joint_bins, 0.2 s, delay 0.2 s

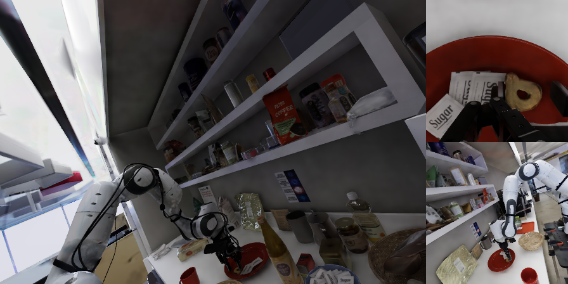R joints 19 36 1 -119 -2 153 -7, 534 192 31, -3 -1 -100, -47 88 0, 56. Camera 141 -663 557, 58 81 10, 76 -49 -43

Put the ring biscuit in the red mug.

128 128 128 128 128 128 128 163
